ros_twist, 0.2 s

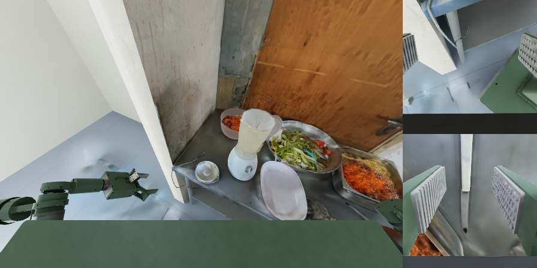R 186 -866 158, 0 -1 -100, -50 86 -1, 43. L 382 236 160, 37 -44 -82, -77 -64 0, 85. Base. Head 0 48. Camera 113 -1 804, 68 0 -74, 0 -100 0

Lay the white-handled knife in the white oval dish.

right_twist: {linear: {x: 0.000, y: 0.000, z: 0.000}, angular: {x: 0.00, y: 0.00, z: 0.00}}
right_gripper: {position: 0.042}
left_twist: {linear: {x: 0.000, y: 0.000, z: 0.000}, angular: {x: 0.00, y: 0.00, z: 0.00}}
left_gripper: {position: 0.085}
cmd_vel: {linear: {x: 0.044, y: 0.016}, angular: {z: 0.06}}
head: {pan: 0.00, tilt: 0.00}
